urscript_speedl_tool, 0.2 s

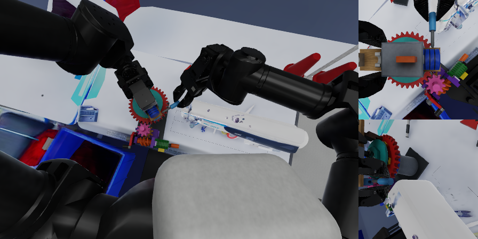R -6 649 200, -41 88 -25, 53 0 -85, 16. L -146 632 237, 0 100 -1, -86 0 -52, 48. Camera 863, 0 98 20, 100 0 0

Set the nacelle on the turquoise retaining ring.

speedl(in_tool([-0.010, 0.002, 0.007, 0.00, 0.00, 0.00]), a=5) # right
rq_move(255) # right
speedl(in_tool([0.000, 0.000, 0.000, 0.00, 0.00, 0.00]), a=5) # left
rq_move(160) # left
